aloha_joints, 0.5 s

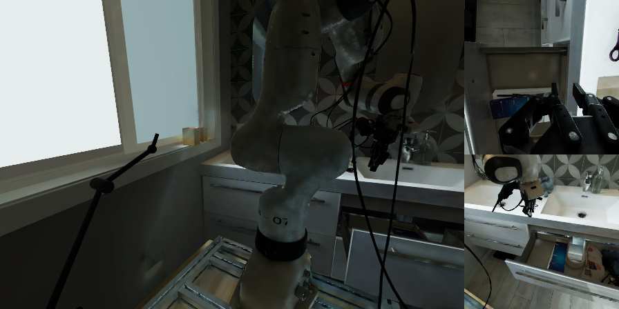R joints 5 5 -30 -127 21 134 40, 522 -199 90, 16 17 -97, 97 16 19, 26. Camera -429 -132 324, 83 52 -23, 53 -85 -1
[0.090, 0.088, -0.531, -2.219, 0.371, 2.346, 0.703, 0.31]

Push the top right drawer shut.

[-0.011, 0.007, -0.611, -2.353, 0.467, 2.290, 0.417, 0.31]
